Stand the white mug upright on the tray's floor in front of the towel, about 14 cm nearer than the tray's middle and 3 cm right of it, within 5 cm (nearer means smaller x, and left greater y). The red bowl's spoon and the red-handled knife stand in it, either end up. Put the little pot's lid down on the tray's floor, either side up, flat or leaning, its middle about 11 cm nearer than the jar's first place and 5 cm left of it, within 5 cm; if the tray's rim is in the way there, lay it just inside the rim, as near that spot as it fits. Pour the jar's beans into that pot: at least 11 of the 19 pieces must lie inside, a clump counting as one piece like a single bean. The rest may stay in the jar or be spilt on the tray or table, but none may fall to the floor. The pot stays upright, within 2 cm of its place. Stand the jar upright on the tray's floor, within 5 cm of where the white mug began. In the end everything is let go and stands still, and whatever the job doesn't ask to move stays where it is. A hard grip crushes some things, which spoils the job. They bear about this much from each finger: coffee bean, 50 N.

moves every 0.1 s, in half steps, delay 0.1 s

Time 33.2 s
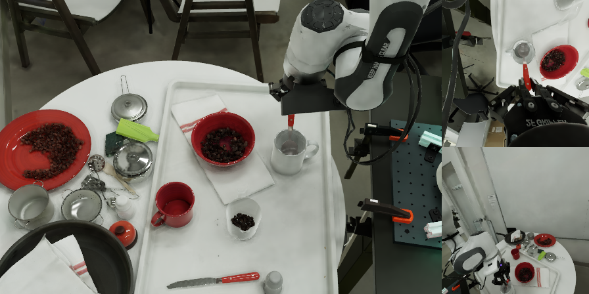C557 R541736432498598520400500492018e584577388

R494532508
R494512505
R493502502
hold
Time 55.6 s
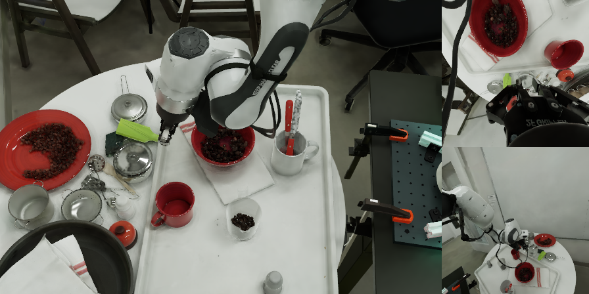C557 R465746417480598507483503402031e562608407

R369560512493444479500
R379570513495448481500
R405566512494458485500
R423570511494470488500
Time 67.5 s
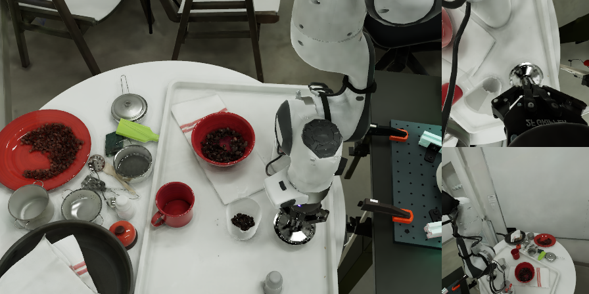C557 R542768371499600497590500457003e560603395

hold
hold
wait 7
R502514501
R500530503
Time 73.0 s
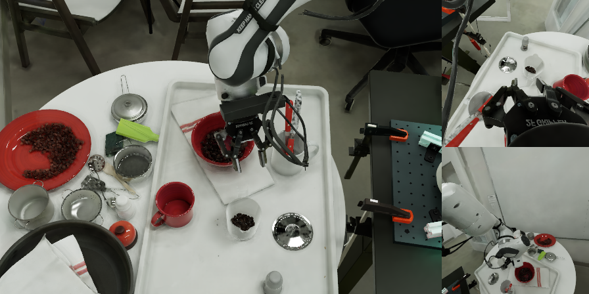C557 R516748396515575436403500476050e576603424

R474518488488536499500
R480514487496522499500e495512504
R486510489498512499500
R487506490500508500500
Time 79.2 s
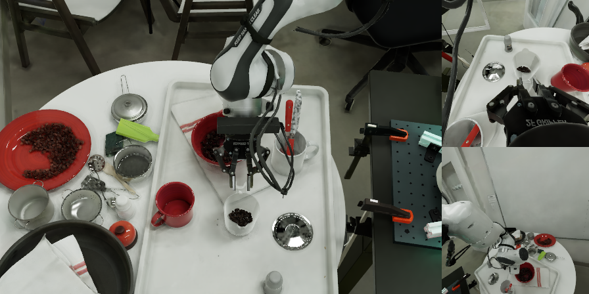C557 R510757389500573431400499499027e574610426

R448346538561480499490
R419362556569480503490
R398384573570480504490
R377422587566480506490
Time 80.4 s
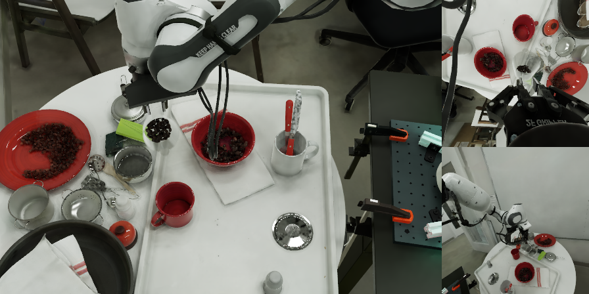C557 R460726423497600506404499473027e562602396

R344578577555480514490
R380580554545482514490
R406578536539484515490
R434558517526488512490
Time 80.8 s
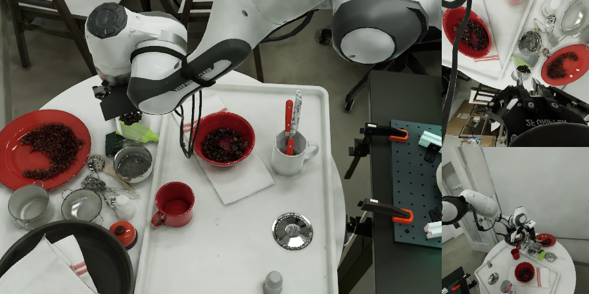C557 R443733434492596528406501466027e552619392

R452538506517490511490
R464520500511492509490
R470510500508494506490
R474510498508494506490
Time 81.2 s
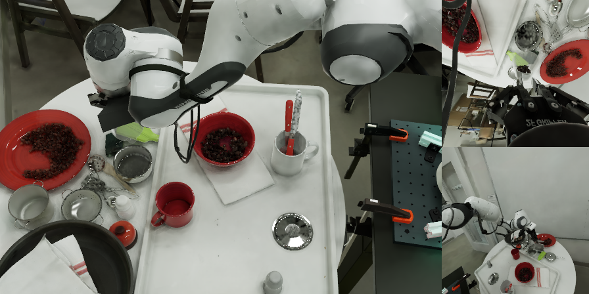C557 R439738436488593534407501464027e550626390

R477514497506494505490
R482518494505494504490
R488516496
R493510499
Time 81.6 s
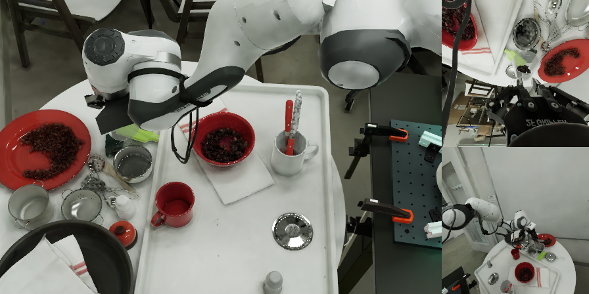C557 R437739435486592535407501462027e550628390

R496502502
R499496504
R500494503
R503496500
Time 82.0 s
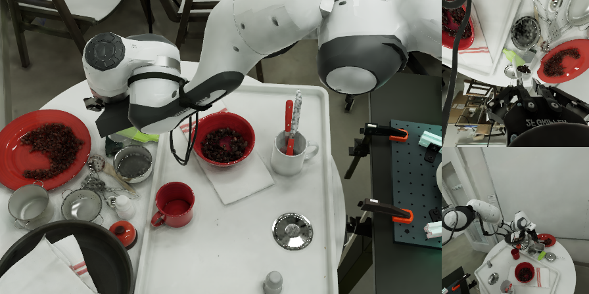C557 R435740436485592536408500461027e549630389

R504498498
R506498499
R506498499
R506498499
R506498499
R506498499
R507504491508500503490
R512510481518500506490
R516520467533500513490
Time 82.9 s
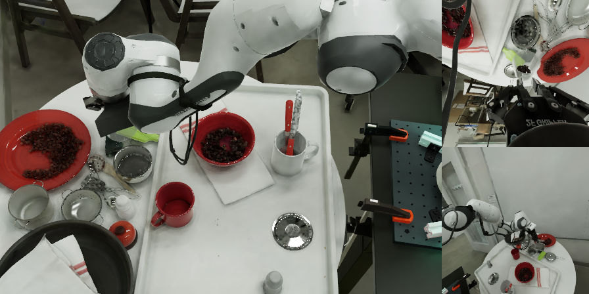C557 R435740436484591538408500461027e549629388

R522526452545500517490
R523522444548500520490
R524516446548500520490
R519506456542500520490
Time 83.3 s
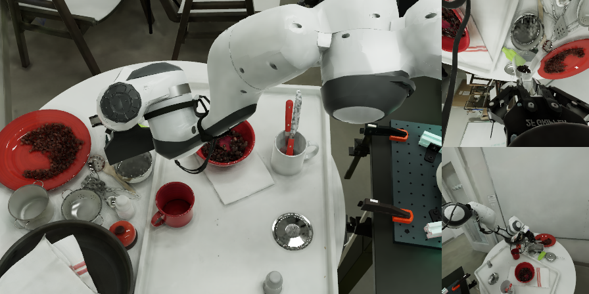C557 R438744430478580555408501462027e548630375

R516498467541498519490
R511494476537498518490
R508494481533498516490
R506498482529498515490
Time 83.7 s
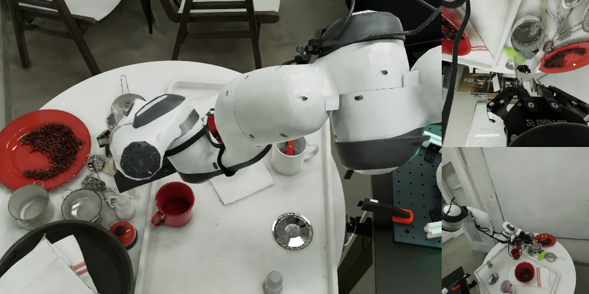C557 R441744424473566570407501463027e549633358

R503500482527496514490
R505500484527496511490
R505500484527498511490
R506498482527498511490
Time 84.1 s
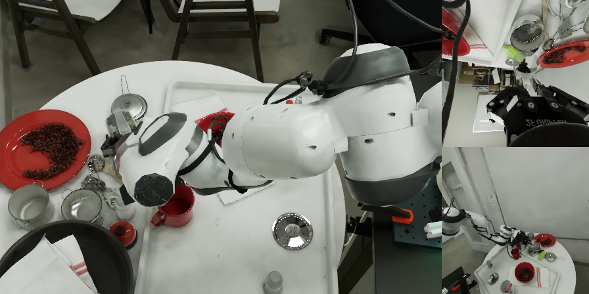C557 R442744421468555577407500462027e552639348

R506498482530500510490
R506498482528500509490
R503498482528498509490
R498496486519498508490
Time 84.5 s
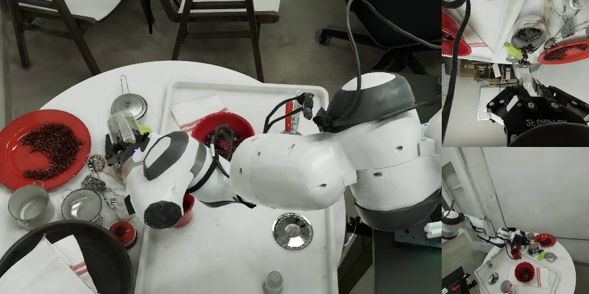C557 R444745418467545583407500463027e554644342

R493494492514498505490
R491494498510498503490
R489494501508498503490
R490494500506498502490
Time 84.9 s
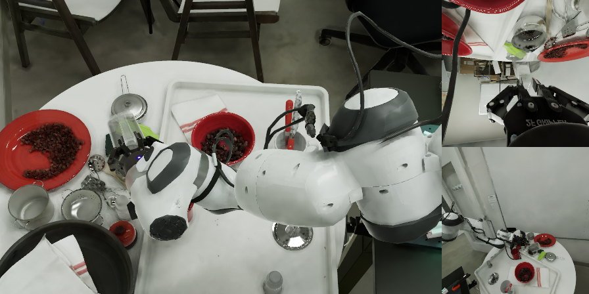C557 R444745417465540585407500462027e555647339

R491498498506498502490
R492500497
R495500496
hold
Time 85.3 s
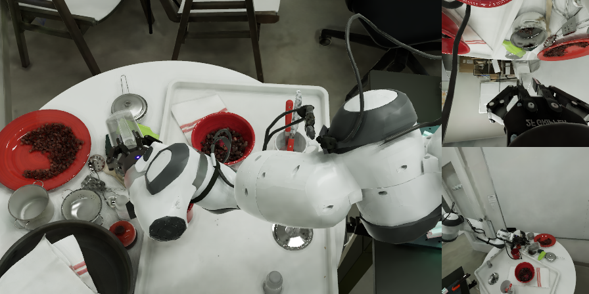C557 R443744417465538585408500462027e556648339

hold
hold
hold
hold
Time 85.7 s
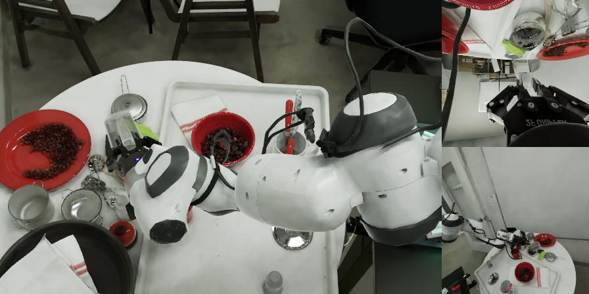C557 R443744417464537586408500461027e556648339

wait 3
R508484496489506494490
R513466490481510492490
R535446471461522485490
R557432453442532477490
R583428425424538474490
R602424402410540473490
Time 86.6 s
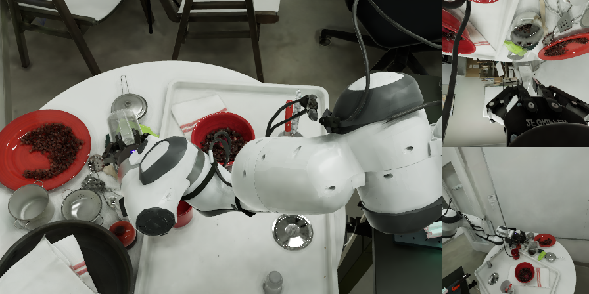C557 R445738415473548583404498470027e555637341

R618428384403540478490
R628432374399540483490
R634438369400538488490
R637442369399538493490
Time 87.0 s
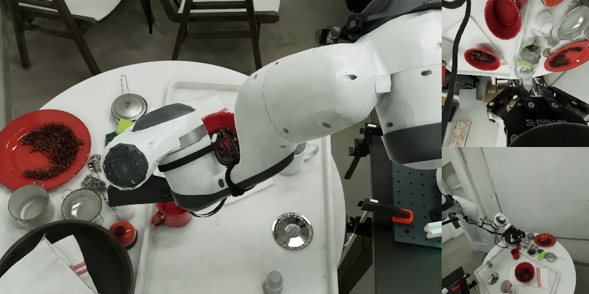C557 R457729401494580559400498494027e558610351

R634456373402538500490
R629466380404538506490
R616488390406538513490
R602506402410538521490
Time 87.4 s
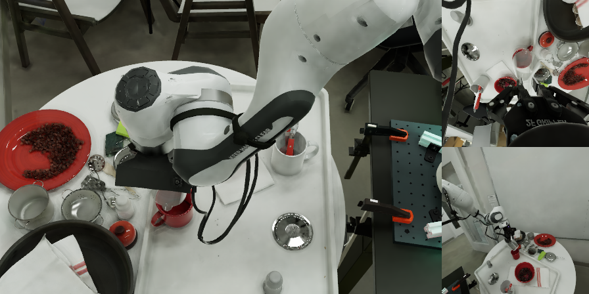C557 R474725384504599516401501517027e566592365

R589536417414540529490
R576556435421540533490
R555544464448530525490
R540564481455528526490
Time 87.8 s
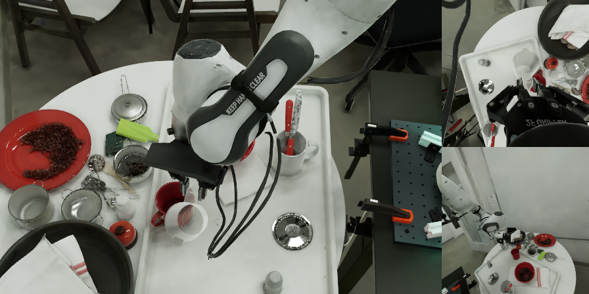C557 R486731370492595471407503535027e571587380

R520554490470522522490
R514580485465526526490e470570611
R509576492471522521490e470574604
R505596494467524523490
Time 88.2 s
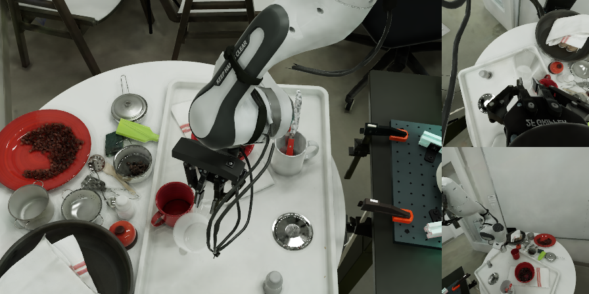C557 R491740366478586454411502546027e569592394

R497614498466526524490
R488614503472524524490
R484610508478520518490
R479584507489514511490
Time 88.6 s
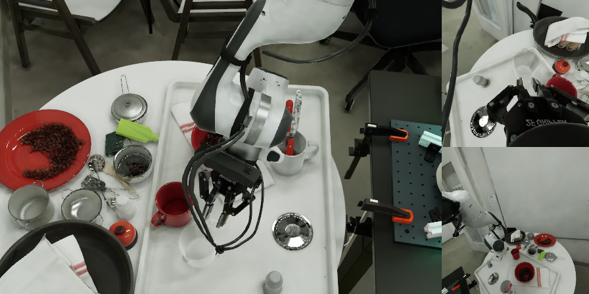C557 R494753365465575443416502554027e565605410

R478558498494510508490
R479528494499506504490
R482508494
R488500499
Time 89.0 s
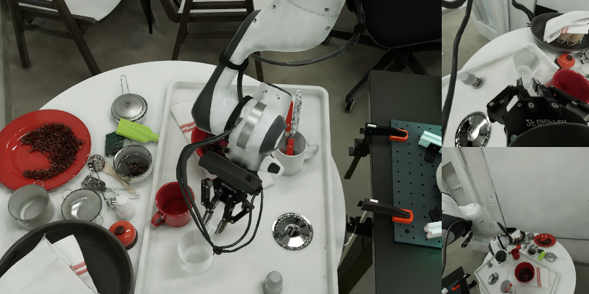C557 R493763365460570441418501557027e563617417

R493500502
R498502503
R499502504
R500504503
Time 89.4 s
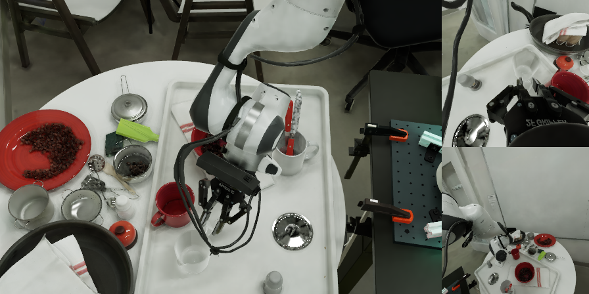C557 R492762365459570441418501557027e563618417

R500504503
R500504503
hold
hold
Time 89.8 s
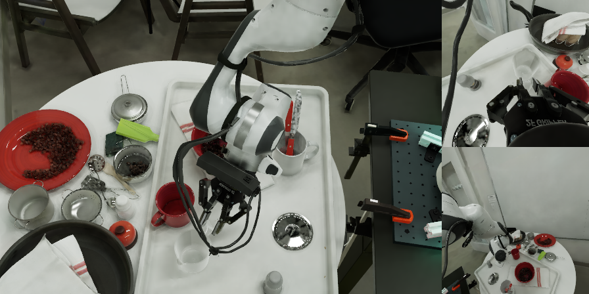C557 R492763365459571442419500558027e563618417

R500500500500500500518
R500500500500500500518
R500498500500500500518
R500498500500500500512
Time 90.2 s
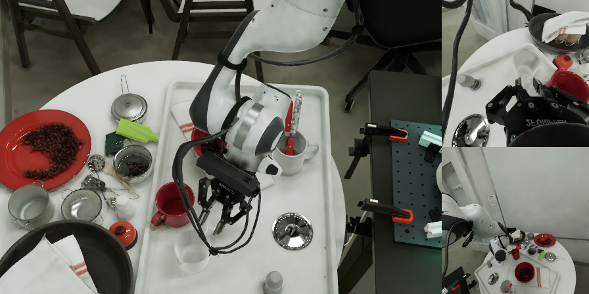C557 R492763365459571443419500558037e563618417

R504484505
R507470508
R512442517
R519414525
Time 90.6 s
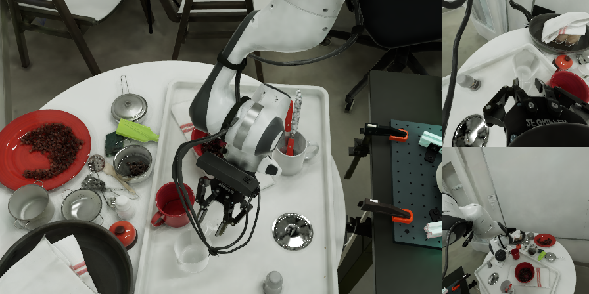C557 R491762365459571443419500558045e564617417

R528396529498500499539
R537386531500500497539
R539400525498498496537
R541418516497498498529
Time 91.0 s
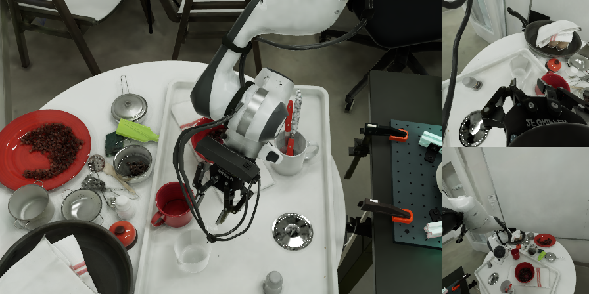C557 R491752369457571444419498559060e568609417

R536442505495496496520
R532462497492496497512
R528476496492496497500
R524482496492498497500
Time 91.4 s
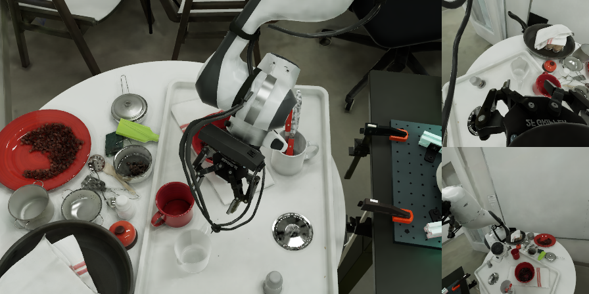C557 R493745371458572445419498559084e571601416

R521484496494498498500
R520482498494498498500
R516484499
R512486501
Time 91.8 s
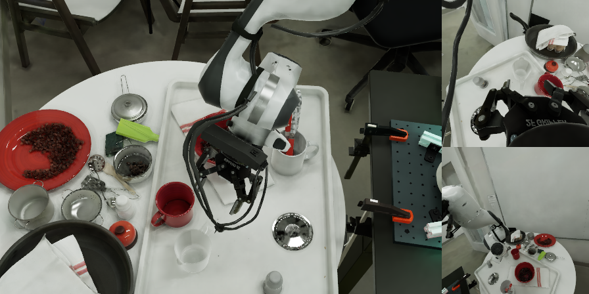C557 R494744370459571443419499558084e572600416

R506490502
R502496501
hold
R498504499
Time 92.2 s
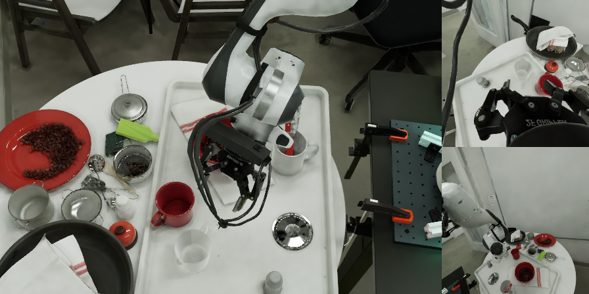C557 R496742371459571442419500558084e574598415

R498506499
R497506500
R497506500
R496506499
R496504499
R496504499
R496504499
R496504499
R496504499
R496504499
R496504499
R497504500
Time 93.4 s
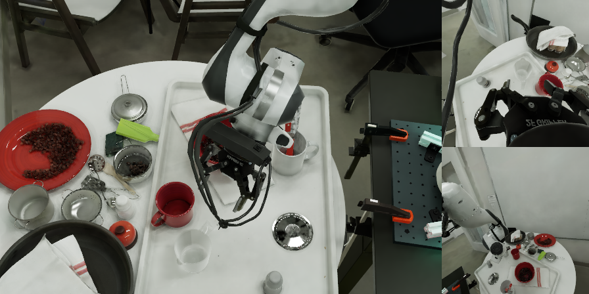C557 R496742371459571442418500558084e574598415

hold
hold
hold
hold
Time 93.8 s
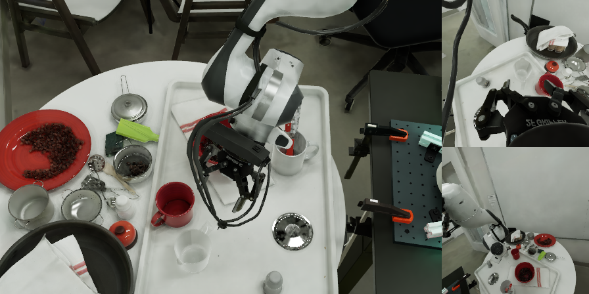C557 R495743371459571442419501558084e573599415

hold
hold
hold
hold
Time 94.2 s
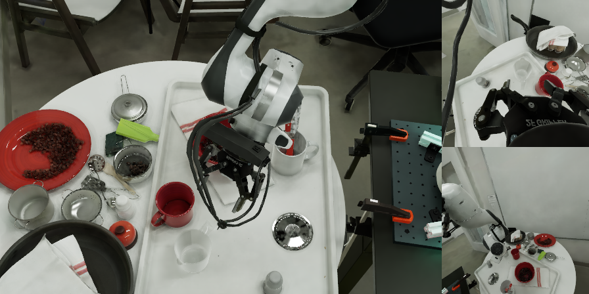C557 R495743371459571442419501558084e573599415

done
